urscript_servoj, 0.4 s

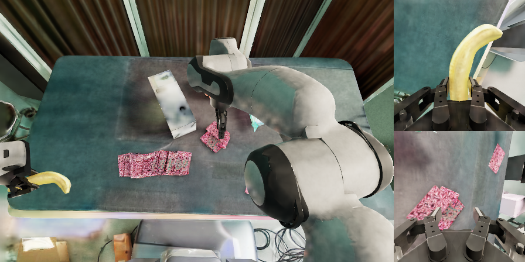R joints 6 46 7 -84 0 96 56, 550 -111 69, -56 -3 -83, -83 -2 56, 60. L joints 14 -11 21 -153 7 142 53, 341 481 162, -1 0 -100, -94 -35 1, 35. Camera 190 -27 856, 41 1 -91, 0 -100 0
servoj([0.1064, 0.7957, 0.1308, -1.4601, 0.0050, 1.6671, 0.9780]) # right
rq_move(75) # right
servoj([0.2416, -0.1926, 0.3700, -2.6626, 0.1232, 2.4768, 0.9335]) # left
rq_move(150) # left

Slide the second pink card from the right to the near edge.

servoj([0.1054, 0.8331, 0.1358, -1.4022, 0.0149, 1.6498, 0.9907]) # right
rq_move(74) # right
rq_move(151) # left
